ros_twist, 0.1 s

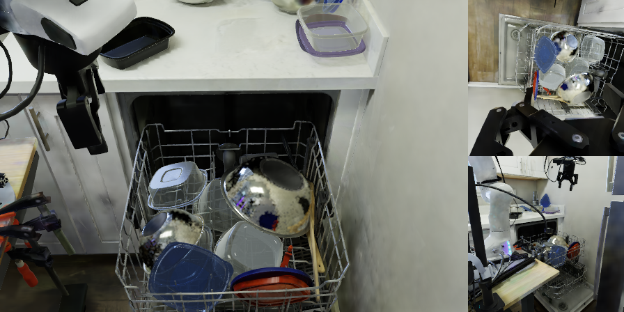R 426 -129 265, 3 22 -97, -10 97 22, 88. Camera 547 -559 596, 8 72 -69, 99 -11 0

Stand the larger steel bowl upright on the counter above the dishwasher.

twist: {linear: {x: 0.060, y: 0.156, z: -0.198}, angular: {x: -0.59, y: -0.22, z: 0.44}}
gripper: {position: 0.088}
